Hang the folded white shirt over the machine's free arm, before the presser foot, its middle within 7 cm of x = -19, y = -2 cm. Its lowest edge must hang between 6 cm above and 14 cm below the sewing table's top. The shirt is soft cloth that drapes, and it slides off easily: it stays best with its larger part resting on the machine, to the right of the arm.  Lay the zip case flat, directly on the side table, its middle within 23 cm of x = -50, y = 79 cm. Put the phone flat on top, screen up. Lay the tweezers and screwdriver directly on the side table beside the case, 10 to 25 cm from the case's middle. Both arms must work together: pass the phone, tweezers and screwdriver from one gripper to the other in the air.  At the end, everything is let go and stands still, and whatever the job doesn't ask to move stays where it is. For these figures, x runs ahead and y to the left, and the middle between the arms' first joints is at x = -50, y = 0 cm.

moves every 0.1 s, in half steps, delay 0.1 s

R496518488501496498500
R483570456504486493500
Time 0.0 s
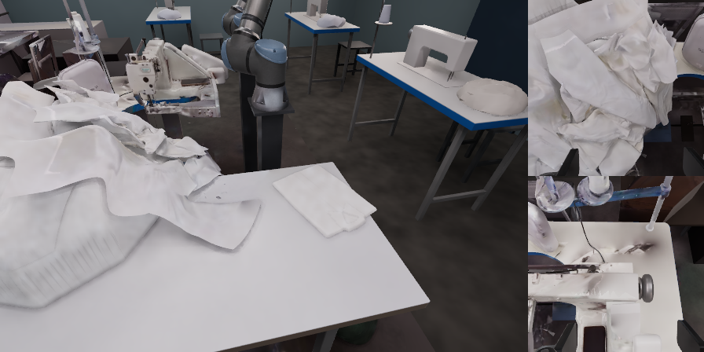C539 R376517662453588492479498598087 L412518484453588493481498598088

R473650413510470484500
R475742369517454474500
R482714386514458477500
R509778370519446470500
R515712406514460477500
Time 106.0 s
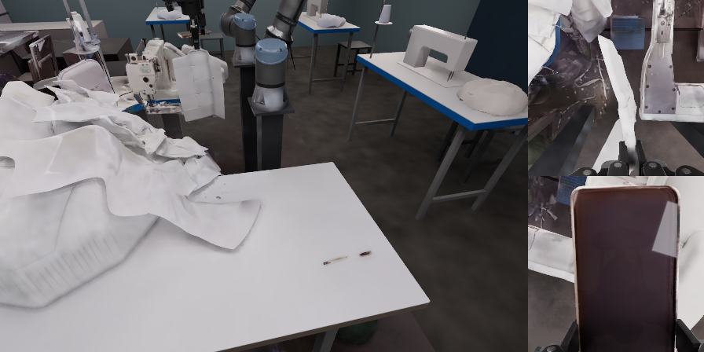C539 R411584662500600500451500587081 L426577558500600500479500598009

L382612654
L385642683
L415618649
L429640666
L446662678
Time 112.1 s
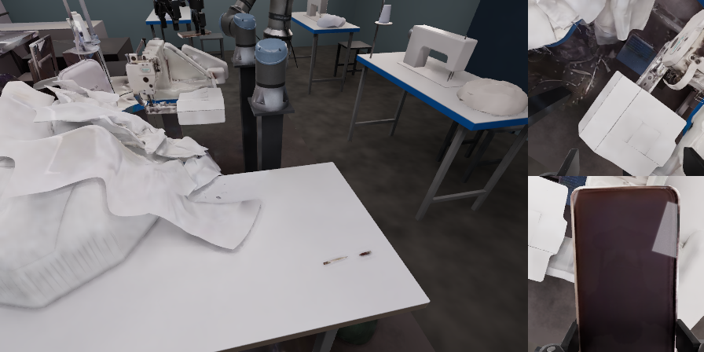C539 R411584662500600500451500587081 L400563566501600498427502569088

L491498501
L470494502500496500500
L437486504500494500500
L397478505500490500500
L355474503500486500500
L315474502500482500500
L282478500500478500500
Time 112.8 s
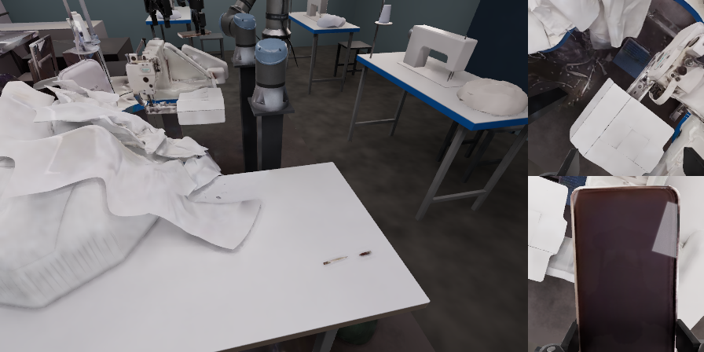C539 R411584662500600500451500587081 L389560567501600498425502566088

L256490497500476500500
L239504491502474501500
L296510492502480501500
L291524486502478501500
L289540481502476501500
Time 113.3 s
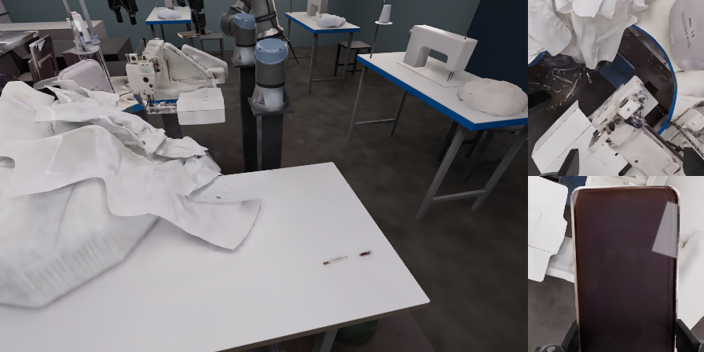C539 R411584662500600500451500587081 L354558566501600499417501556088

L274558476500474500500
L269574470500474500500
L278588464500474500500
L297596462500474500500
L323598461500476500500
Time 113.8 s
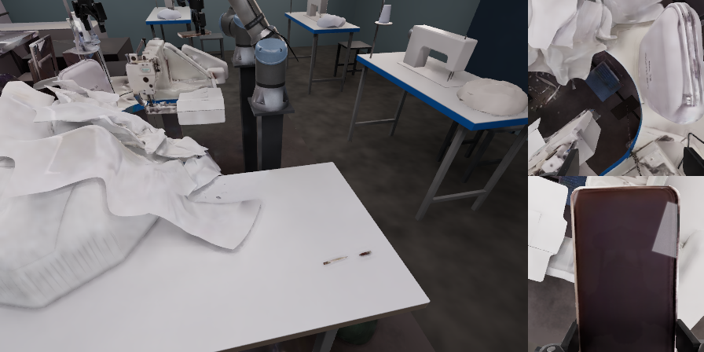C539 R411584662500600500451500587081 L321565562500600499411501545088

L354594465502480501500
L386584469502484501500
L419566479502488501500
L449546487500492500500
L473528493
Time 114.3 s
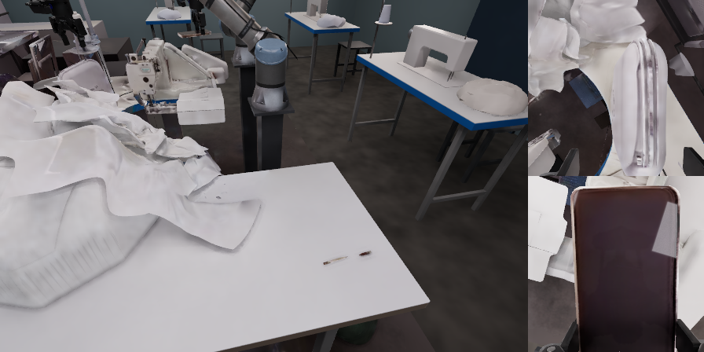C539 R411584662500600500451500587081 L300577557500600500407500535088

L486518497
L494512498
L498508499
L498508499
L500506500
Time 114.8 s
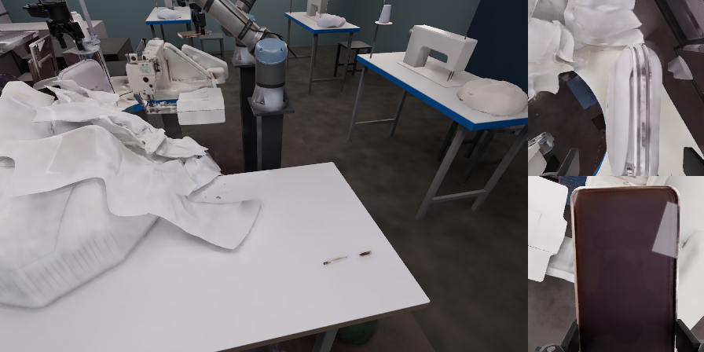C539 R411584662500600500451500587081 L298580557500600500406500534088

L500504500
hold
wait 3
L494510504
L491520508
L486530510
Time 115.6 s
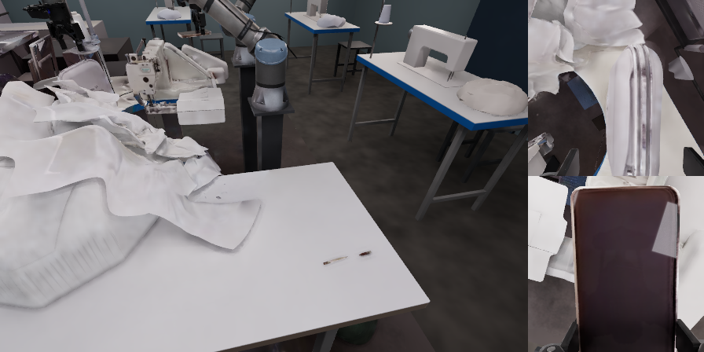C539 R411584662500600500451500587081 L297581556500600500406500534088

L483536511
L481540513
L481542513
L482538511
L487540508
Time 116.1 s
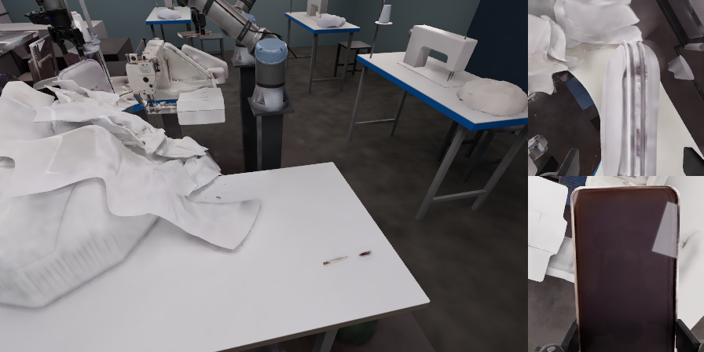C539 R411584662500600500451500587081 L295586558500600500406500534088

L490542505
L494544504
L497546503
L499546502
L499542502
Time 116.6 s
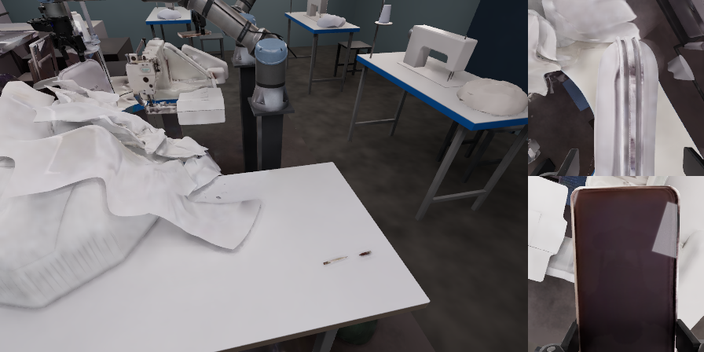C539 R411584662500600500451500587081 L294592559500600500406500534088

L499540502
L500536500
L502534501
L502530501
L502528501
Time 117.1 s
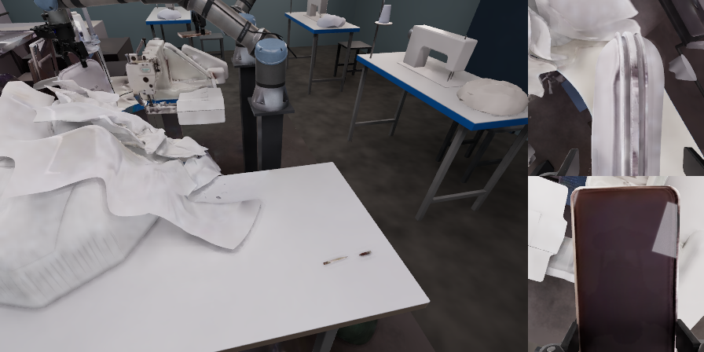C539 R411584662500600500451500587081 L294598559500600500406500534088

L499522502
L499520502
L499518502
L499518502
L500514500
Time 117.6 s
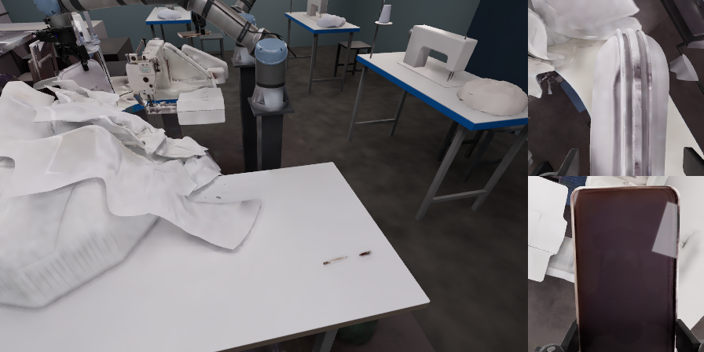C539 R411584662500600500451500587081 L294601559500600500406500534088

L500510500500502500460
L500506500500502500460
L502502501500502500460
hold
L500498500500500500460
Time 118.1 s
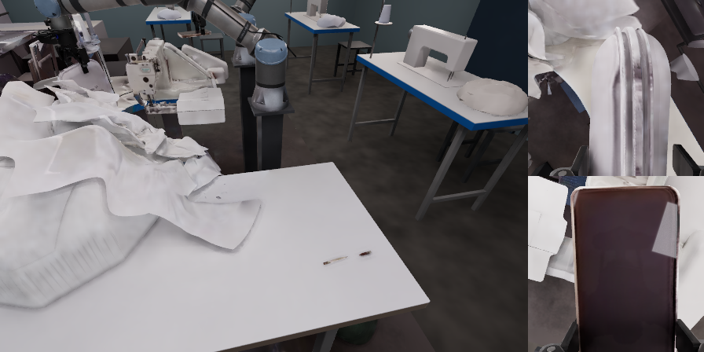C539 R411584662500600500451500587081 L294603559500600500406500534067

L500496500500500500460
L500490500500500500460
L500484500500500500460
L500478500500500500460
L499472502
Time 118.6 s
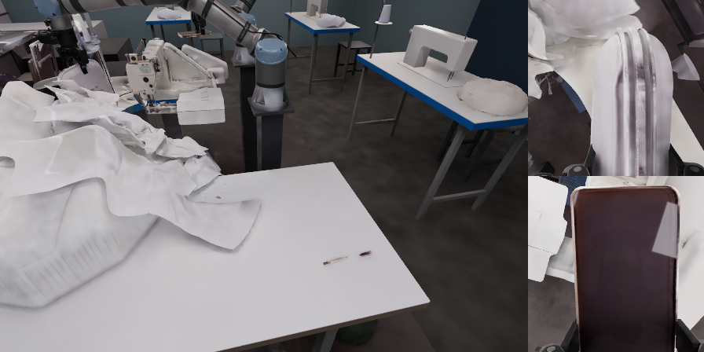C539 R411584662500600500451500587081 L294602559500600500406500535058

L497476501
L497478501
L497482501
L497484501
L497486501
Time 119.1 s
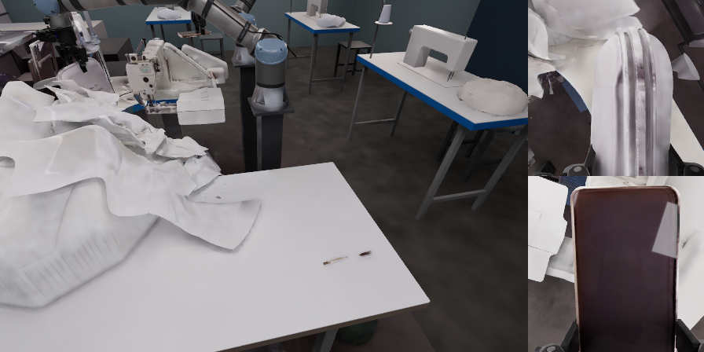C539 R411584662500600500451500587081 L294601559501600500406501535058

L497488501
L499488502
L500492500
L500496500
hold
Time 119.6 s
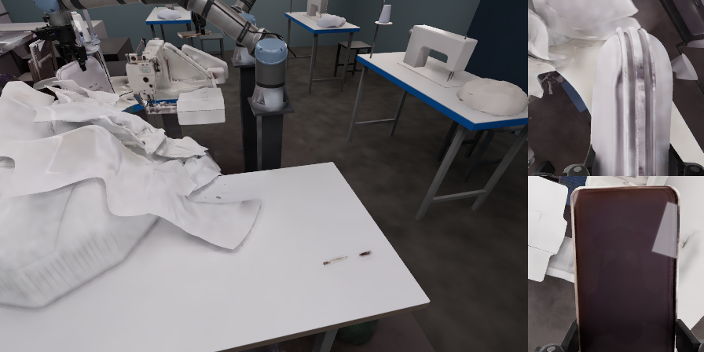C539 R411584662500600500451500587081 L294599559500600500406500535058

hold
L500504500
L500504500
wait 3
L507502498
L513500498
L520498496
L522490497
L523488495
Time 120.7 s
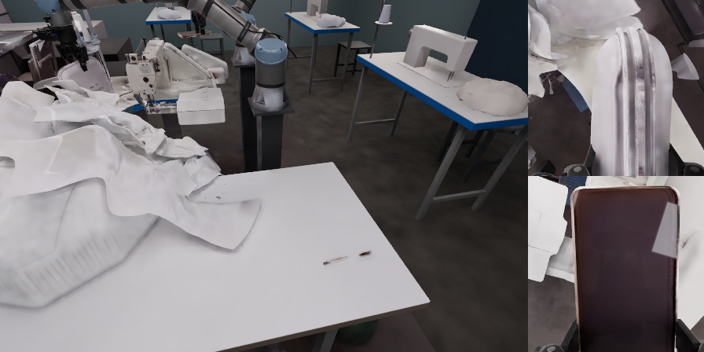C539 R411584662500600500451500587081 L295600559500600500406500535058

L520488496
L518490496
L523484495
L530480493
L534474493
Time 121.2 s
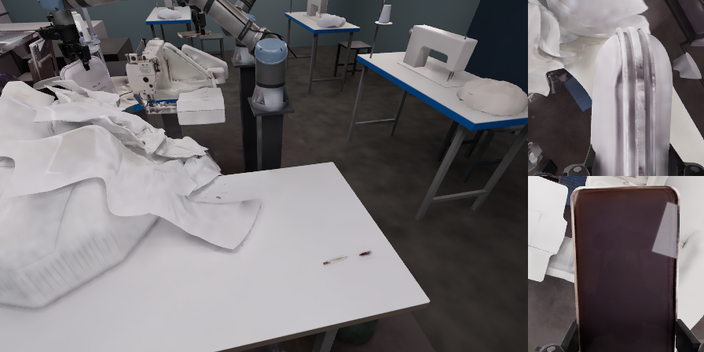C539 R411584662500600500451500587081 L298598558500600500406500535058

L530478493
L521482494
L512488496
L505492498
L503494499
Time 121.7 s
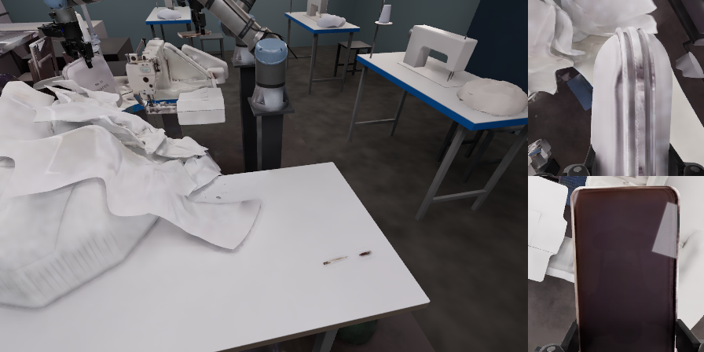C539 R411584662500600500451500587081 L302596558500600500406500535058

L501494498
L501494498
L501496498
hold
hold
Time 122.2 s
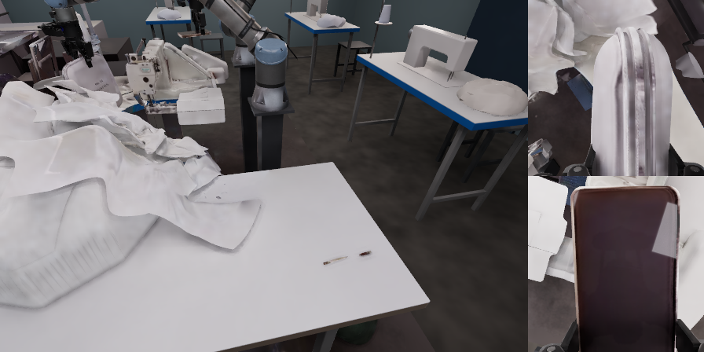C539 R411584662500600500451500587081 L302595558500600500406500535058

L499494497502502501490
L500476494504506501490
L501446485509514503490
L504410476515522505490
L510370465521532507490
L515334456523542512490
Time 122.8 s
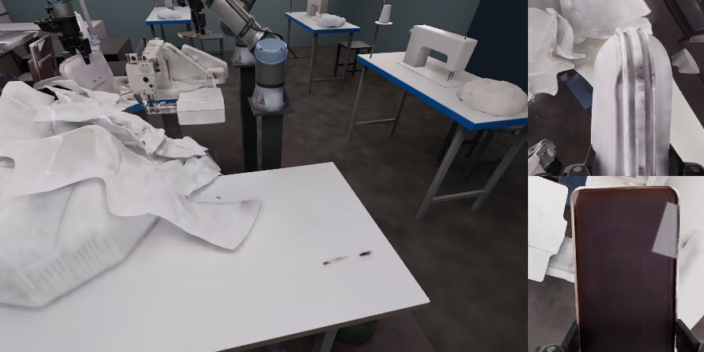C539 R411584662500600500451500587081 L303590556499600503408498539058

L521302450528550518490
L529278445528556522490
L541260442530560529490
L551248443529562533490
L542306457523548527490
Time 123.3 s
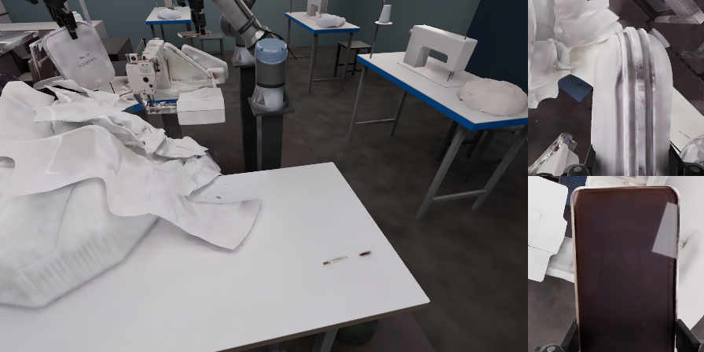C539 R411584662500600500451500587081 L306560548492598518422483560058

L550304460521548531490
L557304462518548534490
L565294463519550538490
L573290466516552541490
L574302470514548541490
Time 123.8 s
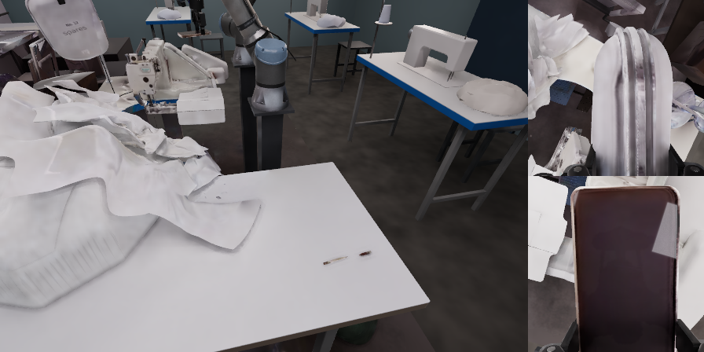C539 R411584662500600500451500587081 L314529541483593533445464575058

L569324477510542539490
L561356483508534532490
L546394488506526525490
L530432493505516516490
L518460498503510510490
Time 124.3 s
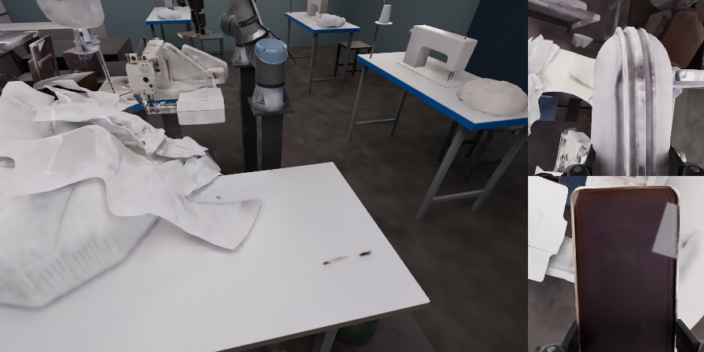C539 R411584662500600500451500587081 L324504538474587542470451582058

L508480501502504505490
L504490501
L502496501
hold
hold
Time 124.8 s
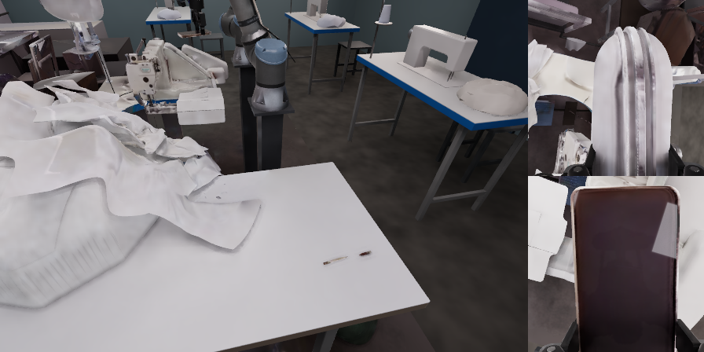C539 R411584662500600500451500587081 L325500537472586544474450582058

hold
L500504487
L504514453499500497490
L513530399498500495490
L531548335499500491490
L552568273502498488490
L549558307502498488490
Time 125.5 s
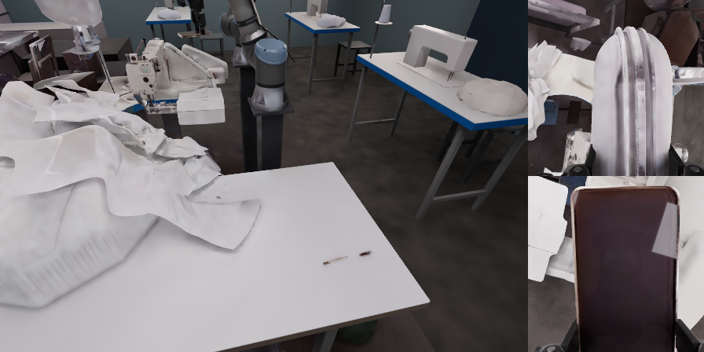C539 R411584662500600500451500587081 L327503527474586543473450582058

L574566272506498487490
L603570241510498489490
L589558289510498491490
L623564259513498492490
L597546326510498495490
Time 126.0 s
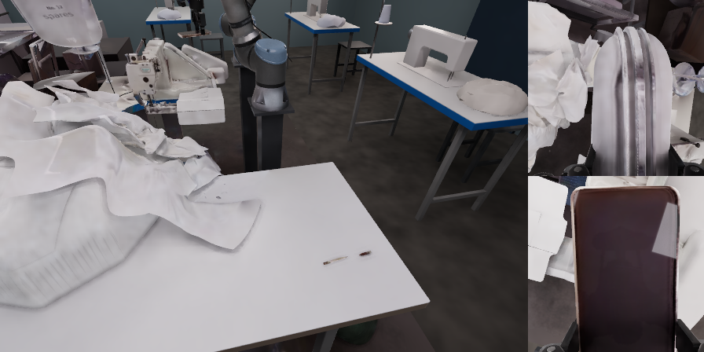C539 R411584662500600500451500587081 L338513491478586546469449580058

L633554296516498495490
L670558275522496499490
L645546317517496499490
L677548305522494503490
L698544310525492507490
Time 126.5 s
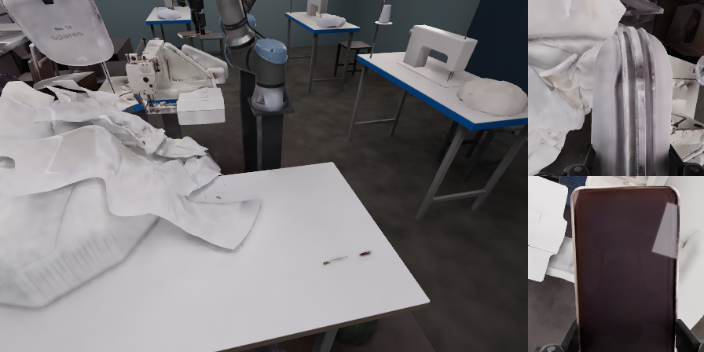C539 R411584662500600500451500587081 L358521460479583553467444576058

L662534353521494507490
L683532355523492512490
L689528368525492515490
L697524375525490519490
L689520391525490521490
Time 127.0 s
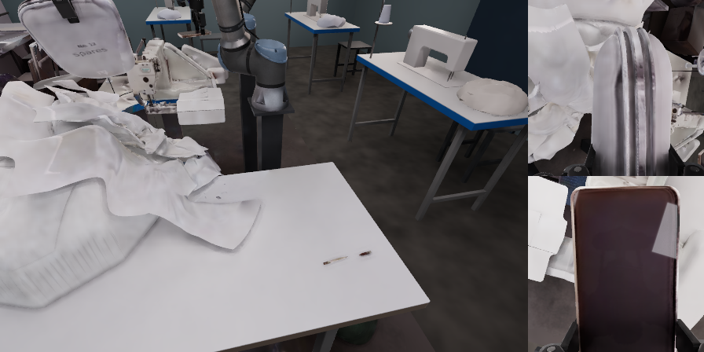C539 R411584662500600500451500587081 L385527436473575561467434567058

L664514415521490520490
L624508441516492516490
L580504464511494512490
L547502480506496506490
L524500491
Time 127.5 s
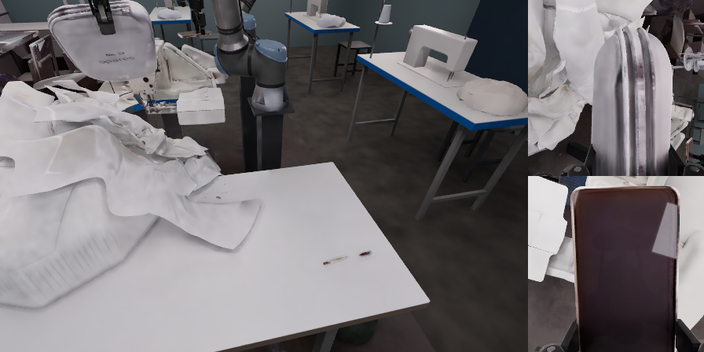C539 R411584662500600500451500587081 L407529423464566566471425559058

L512500496
L506500500
hold
hold
hold
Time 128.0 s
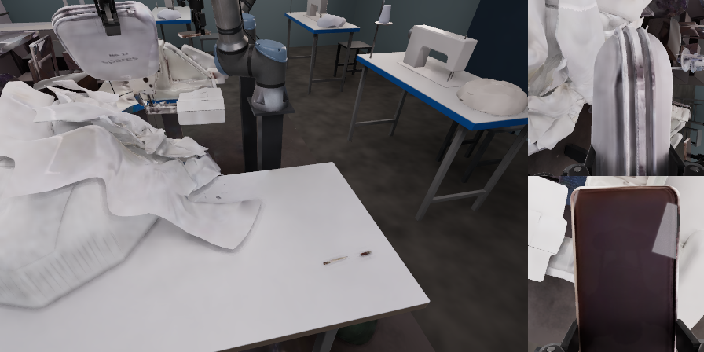C539 R411584662500600500451500587081 L410529422463564567471424558058

L505506491
L522520465504494501490
L552544427508486503490
L593574384513478505490
L638606342518468508490
L620592366516472508490
L662616346520466511490
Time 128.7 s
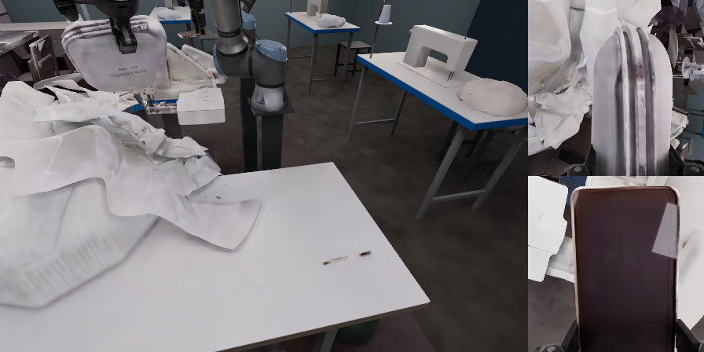C539 R411584662500600500451500587081 L420536410456560566468420551057

L709642333523458514490
L677618366519466513490
L731646357522456516490
L676612399517466512490
L735644394519456517490
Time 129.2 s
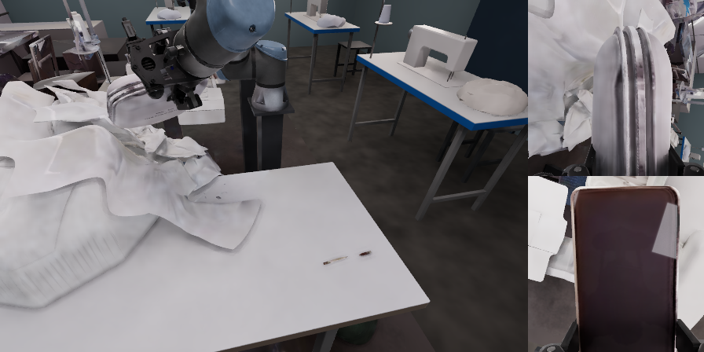C539 R411584662500600500451500587081 L447555388440550562465414536057

L682612425514466515490
L748648424516456520490
L693616448513466517490
L758652457515454524490
L700618471511464518490
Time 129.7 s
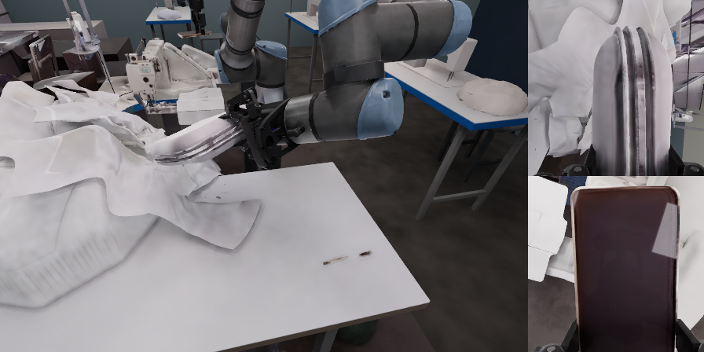C539 R411584662500600500451500587081 L479574376424539552467408521057

L759654489512452525490
L699620498510462520490
L752654523510450527490
L693620524508462520490
L737650554508450526490
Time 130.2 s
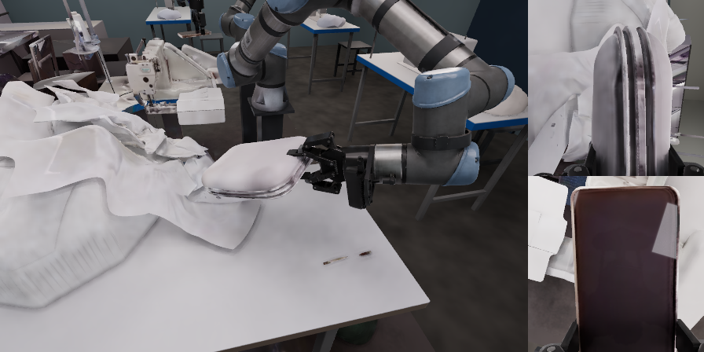C539 R411584662500600500451500587081 L513594374411527536475404509057

L679616546506462521490
L715644576504452527490
L660612563502464520490
L688636592502454526490
L698650618501448528490
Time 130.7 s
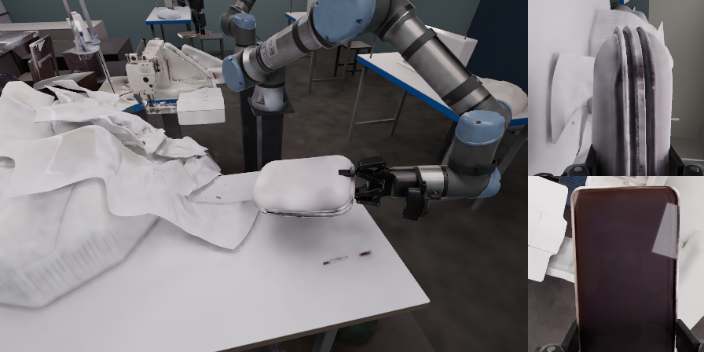C539 R411584662500600500451500587081 L544613382402514515486401501057

L658624600500456523490
L659630618498452525490
L642626622498452525490
L630622627496454524490
L610608618495458520490
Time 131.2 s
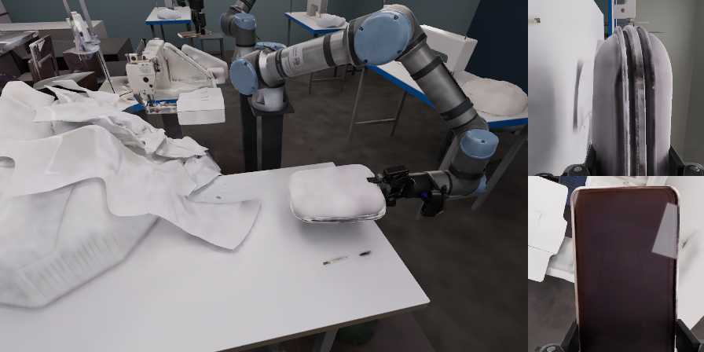C539 R411584662500600500451500587081 L569632399400501491499400500057

L578584592497468516490
L549556561497480509490
L526534534498488506490
L513520517499494504490
L506512508
